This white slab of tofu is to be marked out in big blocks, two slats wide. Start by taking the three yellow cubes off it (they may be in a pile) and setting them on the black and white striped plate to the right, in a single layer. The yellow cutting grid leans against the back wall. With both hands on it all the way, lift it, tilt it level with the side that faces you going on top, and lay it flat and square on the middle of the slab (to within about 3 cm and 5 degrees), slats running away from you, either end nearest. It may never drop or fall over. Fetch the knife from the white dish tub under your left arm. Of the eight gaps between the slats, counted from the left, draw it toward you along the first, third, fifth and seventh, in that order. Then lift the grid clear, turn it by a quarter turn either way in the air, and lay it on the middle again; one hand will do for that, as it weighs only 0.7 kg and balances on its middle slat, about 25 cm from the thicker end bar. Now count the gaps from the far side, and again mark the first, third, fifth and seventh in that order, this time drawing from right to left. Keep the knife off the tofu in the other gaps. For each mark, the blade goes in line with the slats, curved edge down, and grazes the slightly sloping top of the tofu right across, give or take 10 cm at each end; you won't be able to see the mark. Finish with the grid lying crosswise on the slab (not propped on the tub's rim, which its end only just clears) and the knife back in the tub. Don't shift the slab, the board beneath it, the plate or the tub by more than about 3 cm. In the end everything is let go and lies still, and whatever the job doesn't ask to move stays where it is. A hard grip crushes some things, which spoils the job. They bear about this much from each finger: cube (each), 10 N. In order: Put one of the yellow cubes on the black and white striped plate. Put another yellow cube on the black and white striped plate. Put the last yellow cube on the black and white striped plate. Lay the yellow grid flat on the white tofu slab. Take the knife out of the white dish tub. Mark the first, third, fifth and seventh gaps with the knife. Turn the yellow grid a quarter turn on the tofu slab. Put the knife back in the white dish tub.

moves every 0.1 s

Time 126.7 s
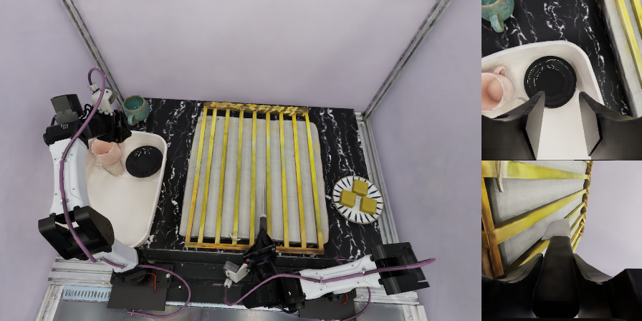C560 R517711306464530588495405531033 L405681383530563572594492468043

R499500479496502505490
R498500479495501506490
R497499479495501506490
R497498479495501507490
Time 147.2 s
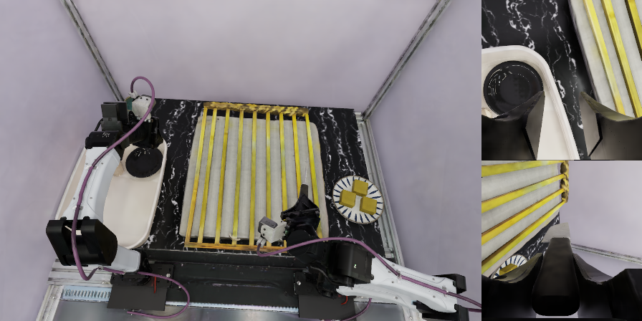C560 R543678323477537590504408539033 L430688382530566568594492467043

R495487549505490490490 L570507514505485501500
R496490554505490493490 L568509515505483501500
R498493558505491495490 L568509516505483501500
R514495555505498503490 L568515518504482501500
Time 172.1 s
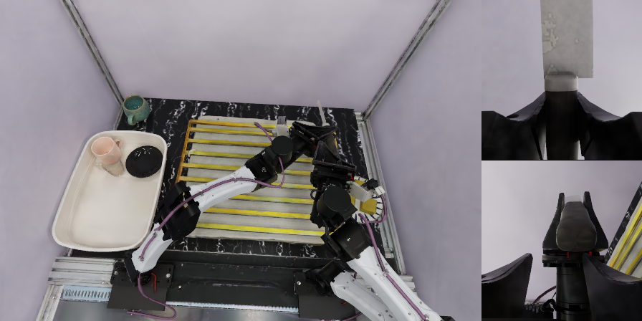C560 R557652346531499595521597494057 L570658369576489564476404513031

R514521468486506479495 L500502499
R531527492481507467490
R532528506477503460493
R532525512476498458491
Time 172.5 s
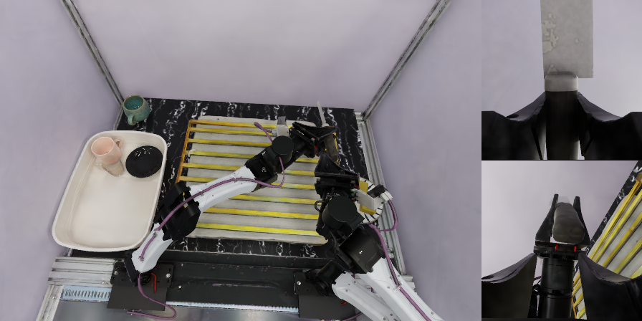C560 R561654342533503594538591484048 L570659369576491564477403513031

R528524514475492458495
R522527514473486458500 L499497499
R521530513472482458500 L499496499
R522530511472479459500 L499495499
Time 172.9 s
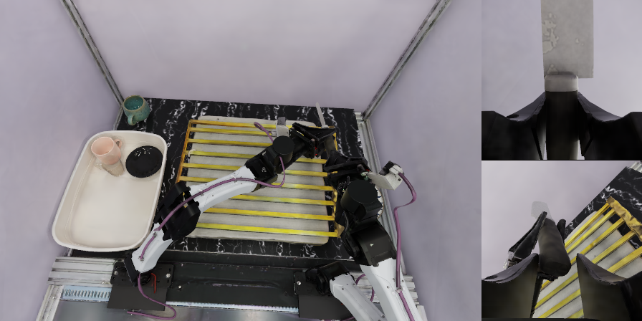C560 R570655346529511595566570472044 L570661369576494564480403514031

R526535509471479459500 L499492499
R530540507470476460500 L498489499501500496490
R532546504470474461500 L498488499501500495490
R533547501473470464500 L497489502504499500490
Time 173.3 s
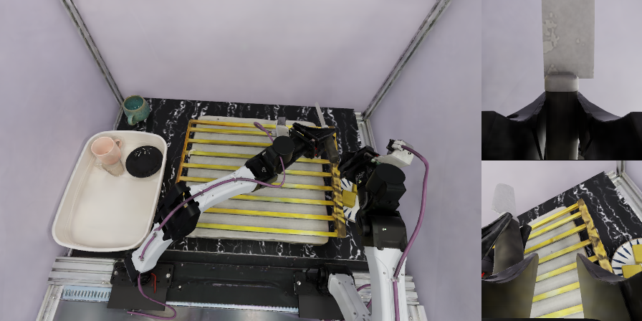C560 R584661349518528594591532473044 L570661369576493564480403513031

R530538498479466468500 L496493505508498506490
R526524496488465473500 L495499510515497516490
R522516496494466477500 L494501514521496523490
R512510495498471483500 L491504520526495530490
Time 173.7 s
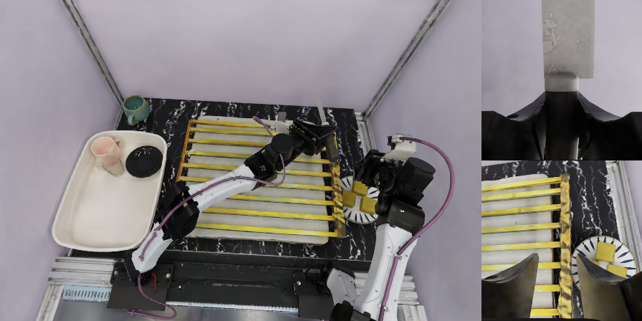C560 R595671349501542591599509495044 L569658371576490565488401500031

R507506496500477487500 L490511523528494535490
R501503497501485491500 L491519523528493538490
R500502498501491494500 L493525522527494540490
R500501498500496496500 L495530521527494542490
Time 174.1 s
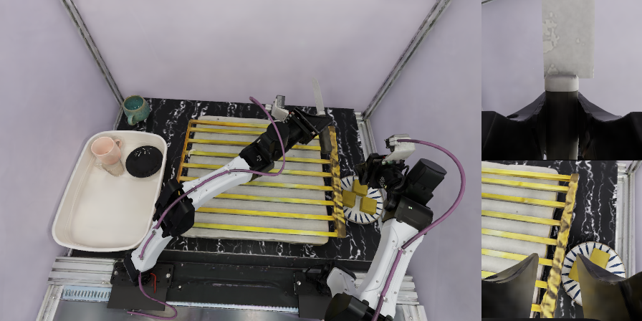C560 R595671349489542590599502512044 L565654377573490567513405471031

R502502498 L495534523526494543490
R504502498 L494540525526494544490
R505503498 L493545527525494545490
R505503498 L491546528524495545490
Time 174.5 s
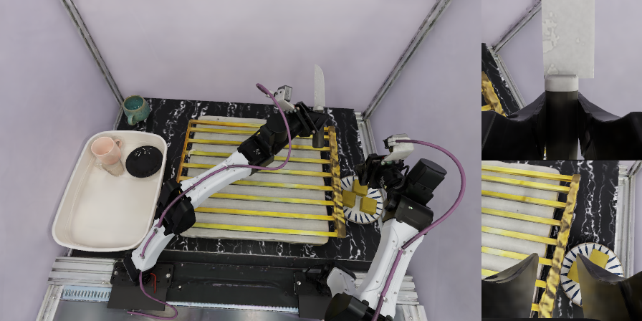C560 R595671349488542590599500513044 L563655382572492569542425448031

R504502498 L490544528524495545490
R503502499 L489542527524496545490
R502501499 L488540526525496545490
L487540526524497545490
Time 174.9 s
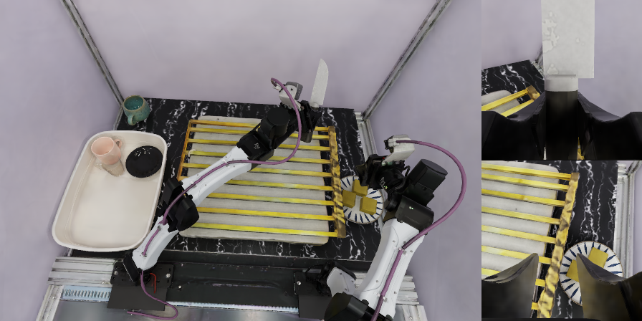C560 R596671349489543590599500513044 L560658389570497571564459435031

L487541526524497545490
L486541527524497545490
L485542527524497545490
L485542527523498545490
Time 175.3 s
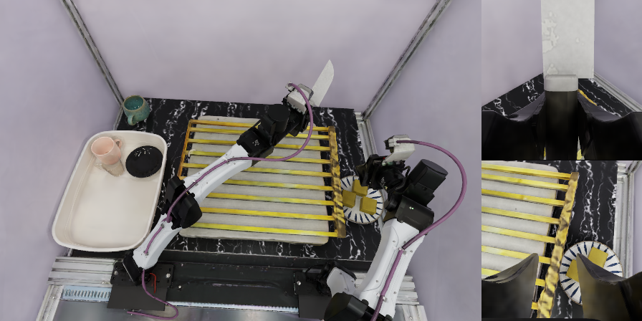C560 R596671349489543590599500512044 L556663395569501573573500431031

L484541527523498545490
L484539527523498545490
L483539526523499545490
L483538525523499545490
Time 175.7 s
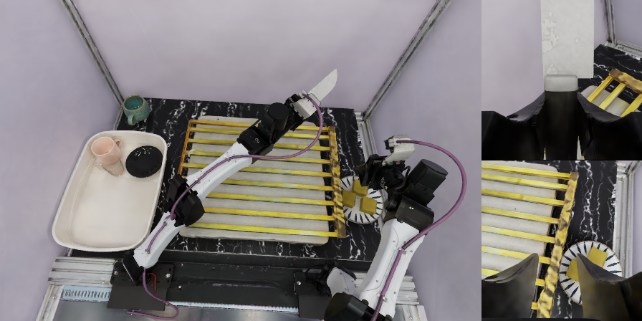C560 R596672348489543590599500512044 L553667401567505574568536436031

L483537525523500545490
L483536525522500545490
L484538526522500545490
L485539525521500545490
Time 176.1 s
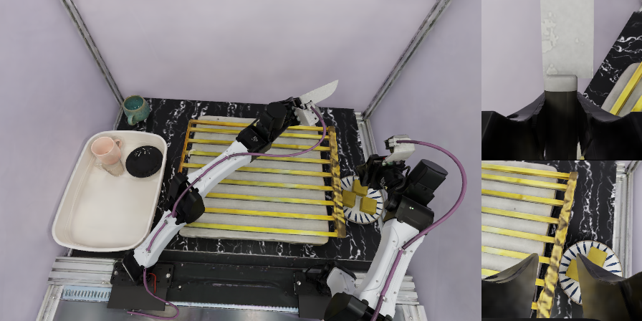C560 R596672348489543590599500512044 L549670407565508575550571450031

L485537524521501545490
L485532523521501545490
L485531522521502545490
L486533523520502546490
